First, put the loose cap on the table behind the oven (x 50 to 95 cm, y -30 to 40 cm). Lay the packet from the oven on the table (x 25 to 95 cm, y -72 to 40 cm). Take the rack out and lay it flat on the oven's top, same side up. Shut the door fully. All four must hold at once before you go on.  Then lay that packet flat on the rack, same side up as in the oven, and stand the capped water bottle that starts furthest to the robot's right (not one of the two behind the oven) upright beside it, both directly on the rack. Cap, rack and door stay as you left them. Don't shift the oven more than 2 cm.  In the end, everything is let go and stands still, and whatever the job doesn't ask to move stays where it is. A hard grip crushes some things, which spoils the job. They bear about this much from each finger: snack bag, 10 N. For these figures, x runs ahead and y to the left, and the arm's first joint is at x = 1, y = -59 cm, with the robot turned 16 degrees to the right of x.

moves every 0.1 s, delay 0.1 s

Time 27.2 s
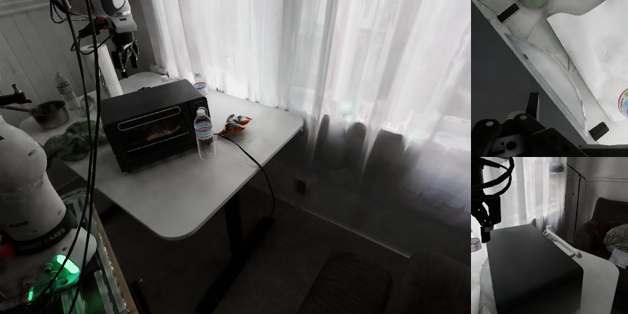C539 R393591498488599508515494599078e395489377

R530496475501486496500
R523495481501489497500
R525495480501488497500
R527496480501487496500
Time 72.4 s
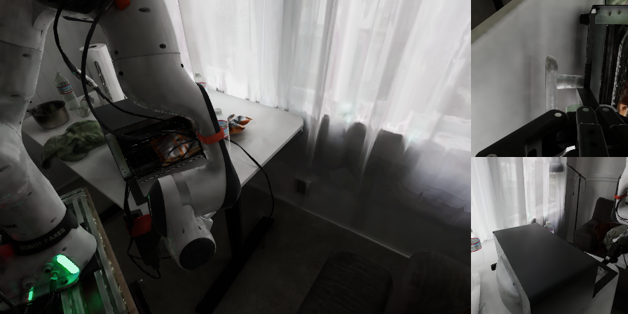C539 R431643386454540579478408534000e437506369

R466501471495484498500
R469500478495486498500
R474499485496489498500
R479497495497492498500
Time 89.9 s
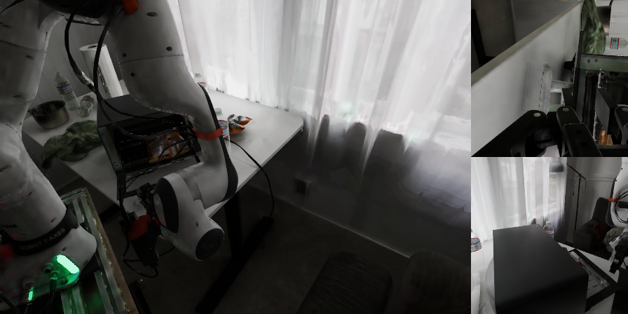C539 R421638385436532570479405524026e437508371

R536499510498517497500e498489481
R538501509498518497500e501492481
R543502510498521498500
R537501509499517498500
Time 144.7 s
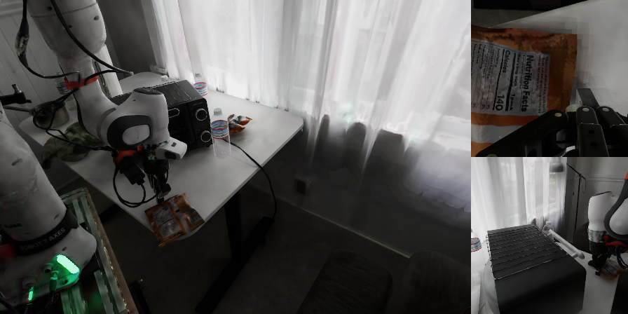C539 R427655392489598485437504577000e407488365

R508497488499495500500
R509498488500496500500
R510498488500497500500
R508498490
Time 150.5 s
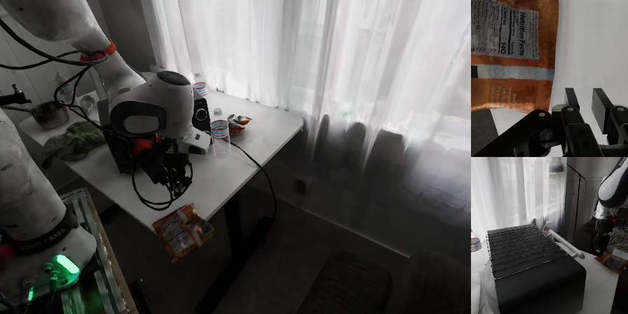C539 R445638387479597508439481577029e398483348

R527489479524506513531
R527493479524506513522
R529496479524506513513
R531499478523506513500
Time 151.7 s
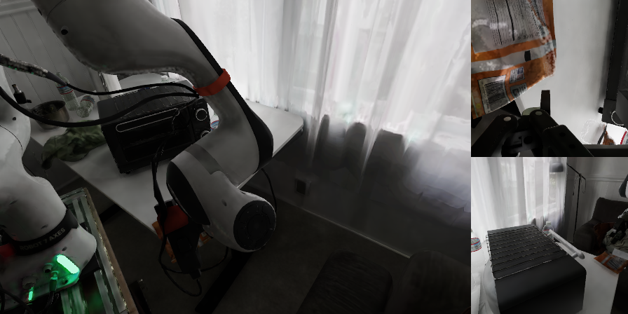C539 R463628363458556571471417548060e429495344

R515521467525502514500
R510524466525502514500
R506526466526501514500
R504529467527501515500
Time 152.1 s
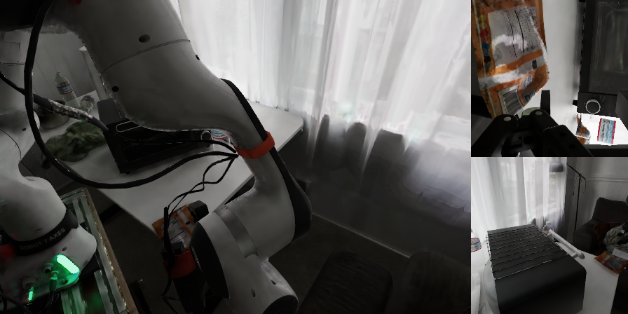C539 R463630352454534582484406529060e446511338

R502531466527500515500
R501541473527499514500
R501549479527498514500
R502544487522497510500
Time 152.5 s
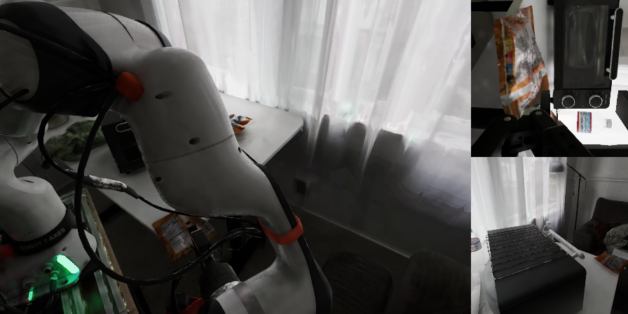C539 R463637344453508588497400508060e457531328

R497543502519497508500
R493540514517497507500
R489527524513497504500
R488517528510498502500
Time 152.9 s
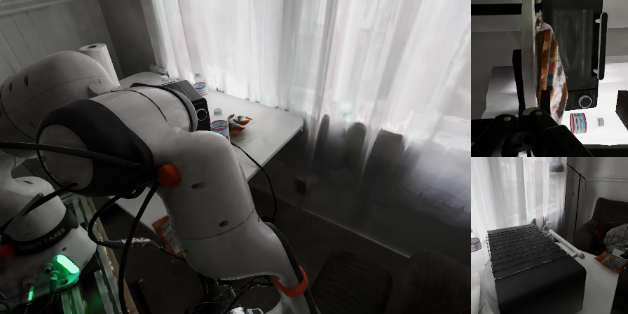C539 R460648345451493587505400495060e462548323

R489509527507500501500
R493505519505501500500
R493504518503501500500
R493504518503502500500
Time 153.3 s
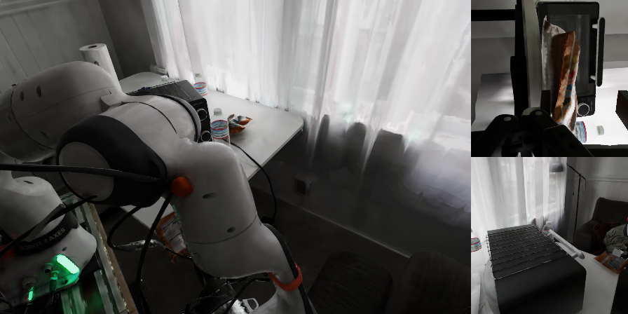C539 R458649350449489585507401491060e463552324

R493504519502502499500e499498499
R493504520502503499500e499497498
R494503519502503499500
R495502518502503499500
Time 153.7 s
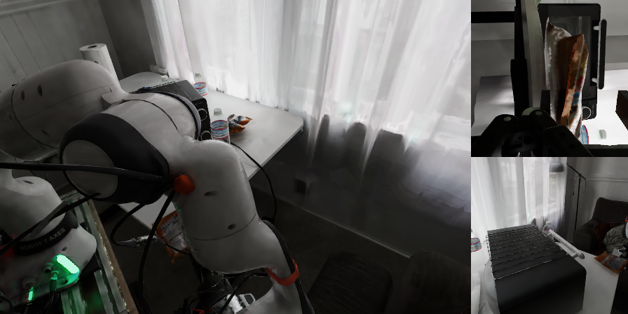C539 R456649353449488585507401491060e463551325

R495502517502503499500
R495502517502503499500
R497502515502503499500
R498502513502503499500
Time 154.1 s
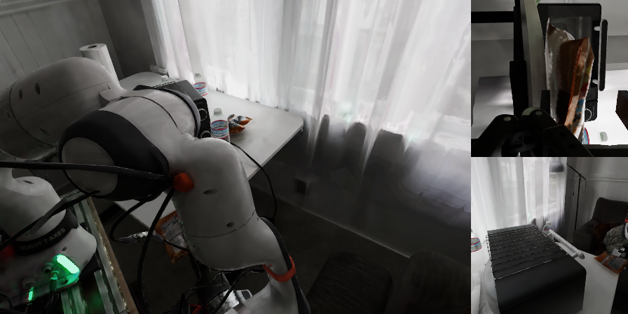C539 R454649355449488585508401490060e463550326

R500502511502503499500
R501503510501503499500
R501503510501503499500
R501503510501503499500
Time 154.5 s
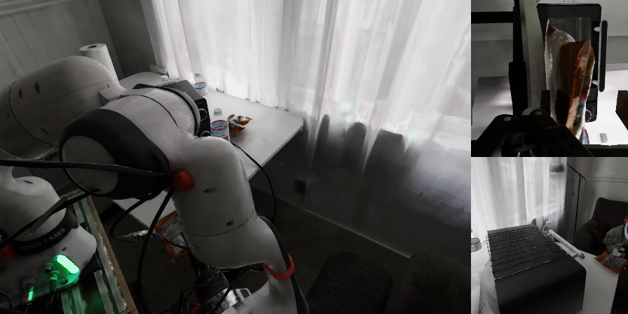C539 R454649356449488585507401490060e463550326

R501502509502503499500
R501501506
R501501503
hold
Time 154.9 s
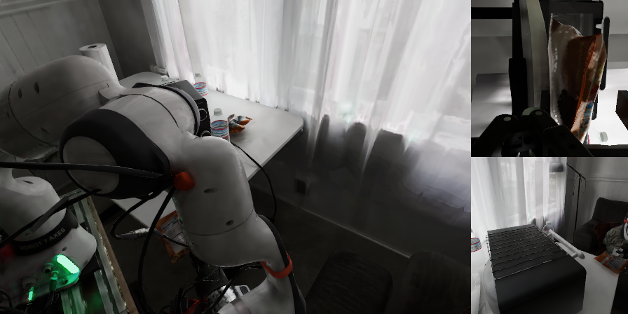C539 R454650359450487586506401489060e463550326

R501501498
R501500498
R501500498
hold
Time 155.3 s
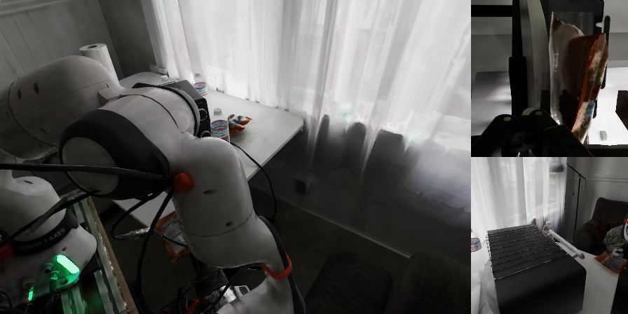C539 R454650358451487586506401489060e463550326

hold
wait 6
R497501506
R493502512
R493502512499499500478
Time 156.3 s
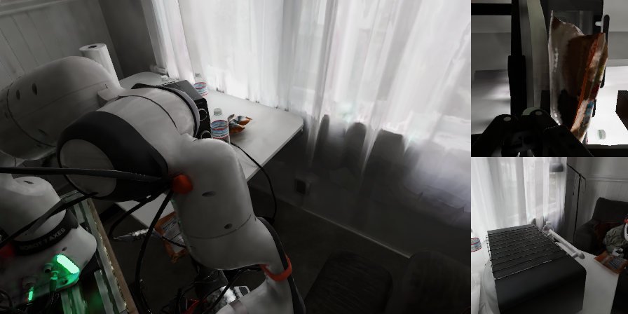C539 R454650359451487586506401488060e463550325

R494501510499500500478
R496500506499500500480
R497500504499500500490
R498499503
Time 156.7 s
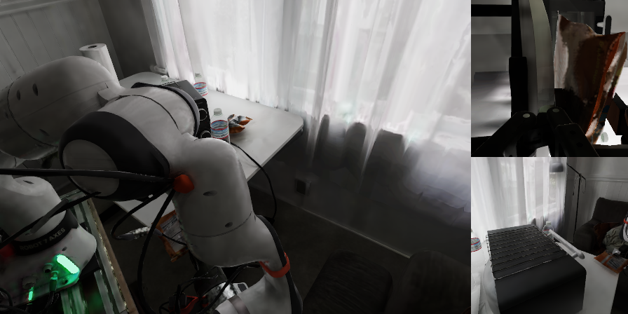C539 R453650361451486586506401488038e463550326

R498499503
R498499503
R498499502
R499499501
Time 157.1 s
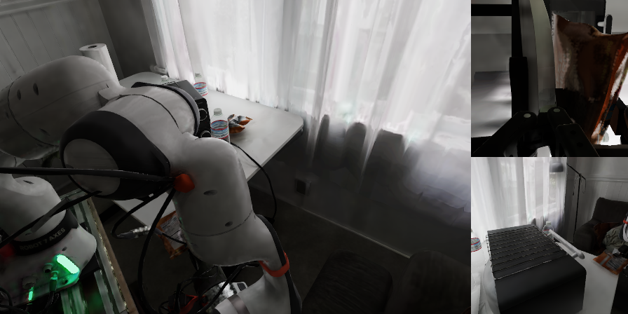C539 R453650362451487586506401488038e463550326

hold
hold
hold
R499491500502500501500
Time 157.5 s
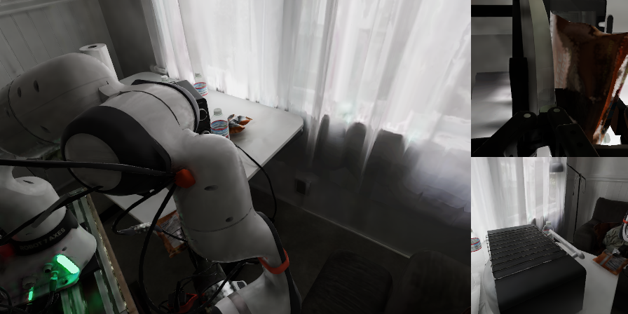C539 R452650362451487586506401489038e463549327

R498482501504500502500
R495466506507500504500
R493452510510500506500
R494460509509500505500
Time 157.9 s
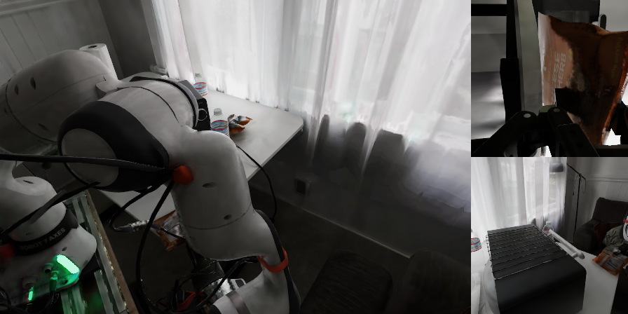C539 R452644363452482586509402485038e463547327

R496472506506499503500
R498485503504499502500
R499491500503499501500
R499493499503499501500
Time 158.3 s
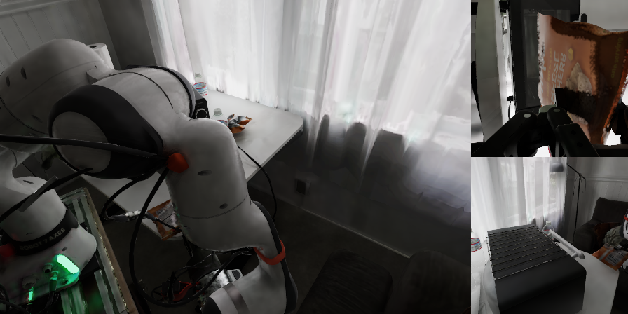C539 R451639364453479586510402482038e462543328

R499494499503499501500
R500495499
R500497498
R500499497
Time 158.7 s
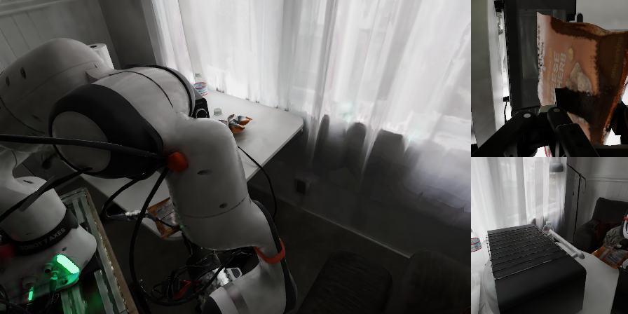C539 R451637365453477585511403480038e462543328

R500500496
R500500496
R501500497
R501501497
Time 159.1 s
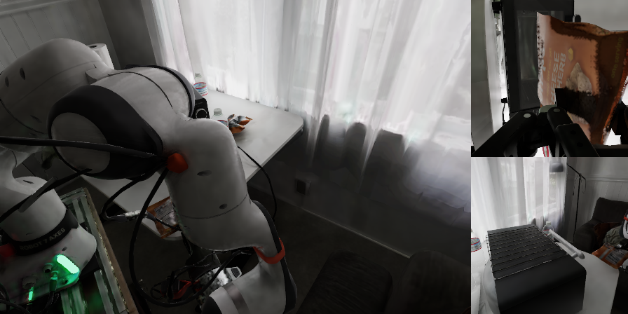C539 R450637365452477585511403479038e462543328

R501501499
hold
hold
hold
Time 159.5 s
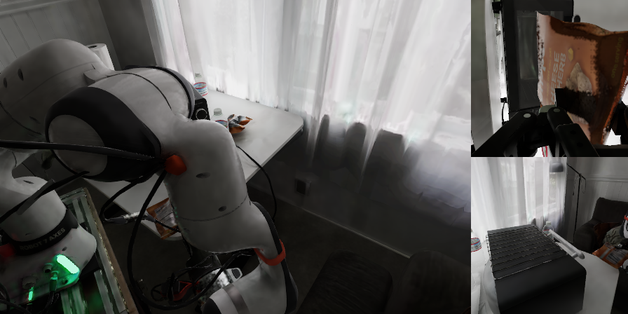C539 R451637364452476585511403479038e461541328

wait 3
R492484511499501501500
R485466522499503501500
R478449534499505500500
R474437542498506499500
R473431547497508498500
R472431549496509497500
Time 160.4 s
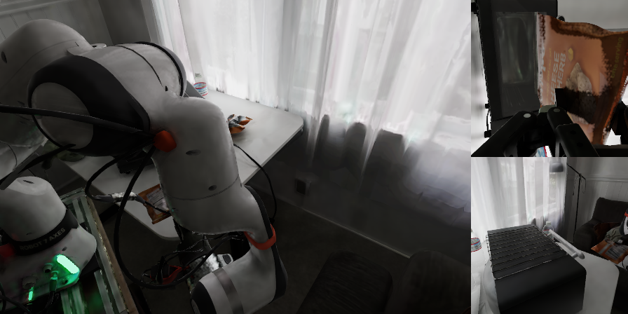C539 R445623372454472585513404476038e458531331

R471433549494510497500
R470436548493510497500
R470437547493511498500
R471438548493511498500
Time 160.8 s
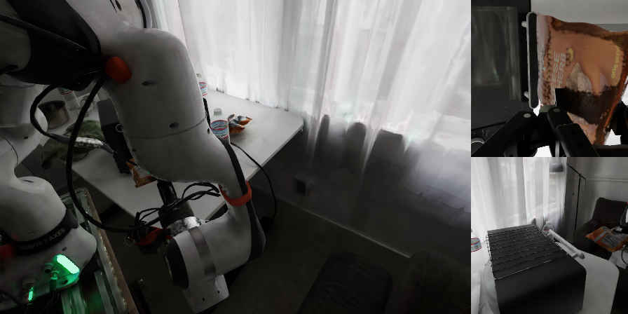C539 R437604384459472587511404475038e446511336

R471441551493510498500
R470444554493510498500
R472454554493509498500
R473463552493507498500
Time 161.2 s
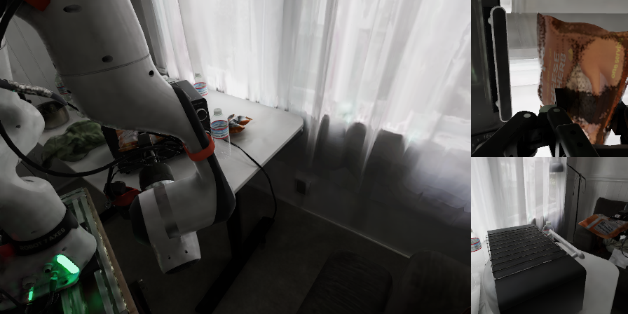C539 R430588397464474590509403475038e429495340

R476472548493506498500
R478479548493506499500
R480484549493506499500
R481488546494505499500
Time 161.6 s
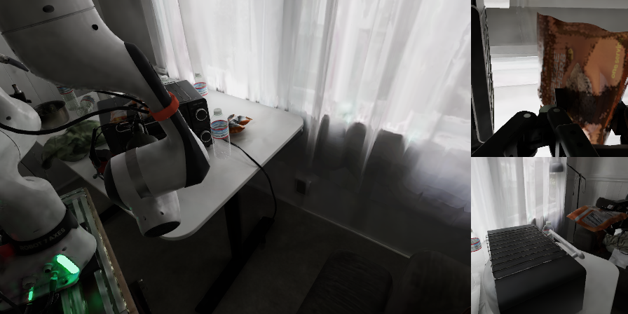C539 R424581410466477591507403478038e412486343

R481493546494504499500
R482496547494504499500
R484499545494504500500
R484501545495503500500
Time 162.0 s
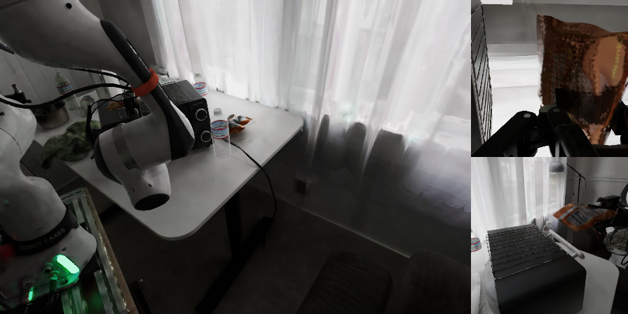C539 R419578424467480592505402481038e403483346

R484502545495503500500
R486503543495503500500
R485504544494503500500
R485504544494503500500
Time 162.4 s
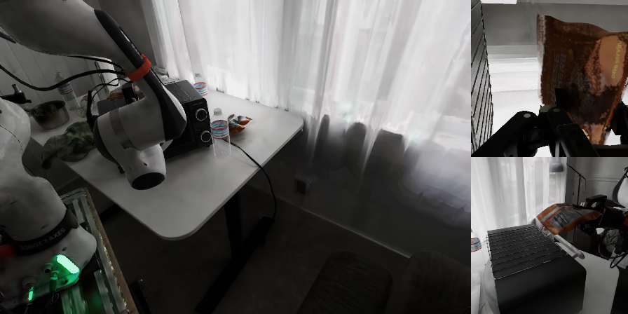C539 R414578437467482593504402483038e398483349

R487504542494503500500
R488504543494503500500
R489504545494503499500
R490504544495502500500
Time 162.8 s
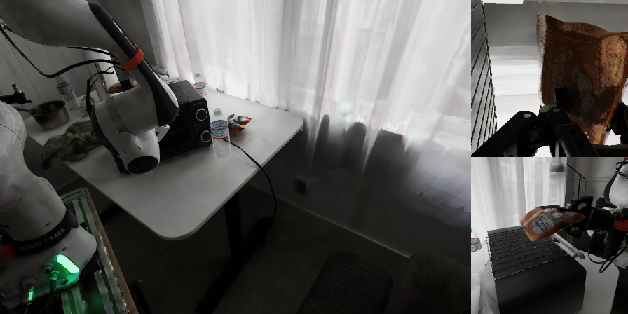C539 R409579450468485594503401486038e395482352

R492510539490502498500
R495516532485502497500
R498519526483503496500
R500512516487503498500
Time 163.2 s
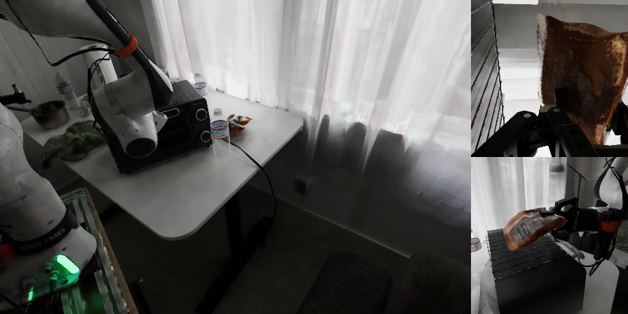C539 R405583460466496594500400495038e392482354

R501510511487504498500
R502510508487504498500
R501511507487504497500
R500509507488504497500
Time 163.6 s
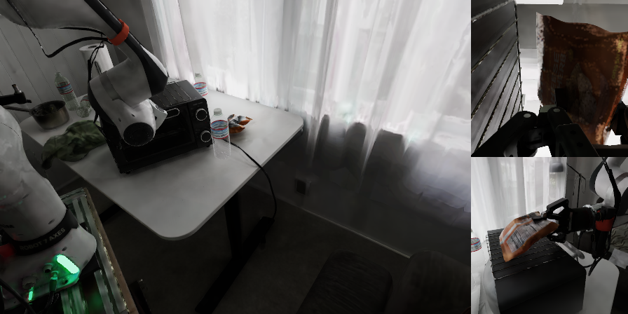C539 R405586464466507594496400506038e388482353

R501507506490504498500
R501507506488504498500
R501507506486504497500
R501507506485504497500
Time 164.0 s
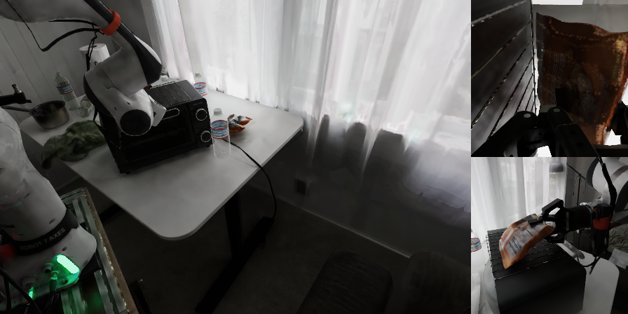C539 R404589466467517593493402516038e385482351

R500503504489504498500
R501501501493504499500
R502501498495504500500
R503502497496504500500
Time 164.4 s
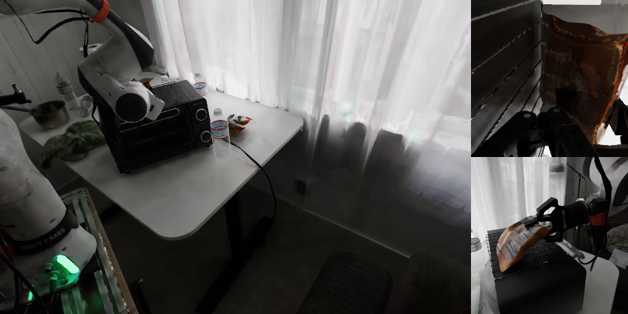C539 R404589467467524591490403522038e382481349

R503503497497504500500
R502503497497504501500
R501501498498503501500
R500500498
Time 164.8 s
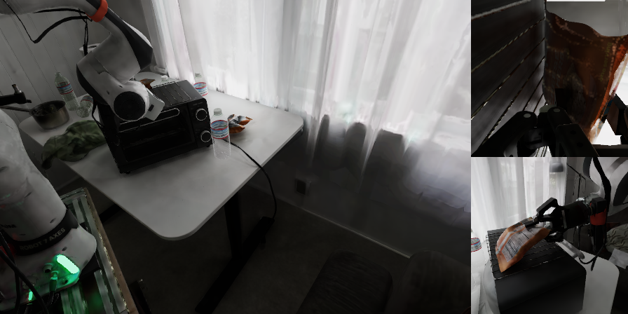C539 R404590467469526591491404525038e381481349

R500500497
R501500497
R501501497
R501500498
